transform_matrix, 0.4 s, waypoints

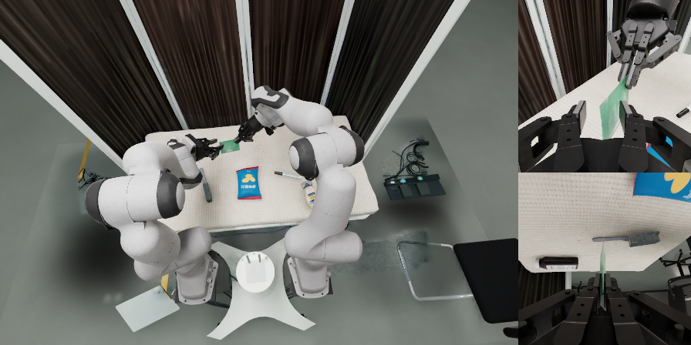R 547 44 204, -24 74 -62, -97 -23 10, 4. L 516 141 220, 61 -67 -43, -74 -67 0, 38. Camera -180 -47 1235, 47 0 -89, -5 -100 -2
right matrix: 0.069 -0.969 -0.239 0.547 -0.627 -0.229 0.745 0.044 -0.776 0.098 -0.623 0.204; gripper: 0.004
left matrix: 0.287 -0.740 0.609 0.516 -0.315 -0.673 -0.669 0.141 0.905 0.000 -0.426 0.220; gripper: 0.038

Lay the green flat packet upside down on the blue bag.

right matrix: 0.172 -0.962 -0.210 0.536 -0.595 -0.272 0.757 0.037 -0.785 -0.005 -0.619 0.201; gripper: 0.000
left matrix: 0.288 -0.743 0.604 0.486 -0.320 -0.669 -0.671 0.175 0.903 0.000 -0.430 0.258
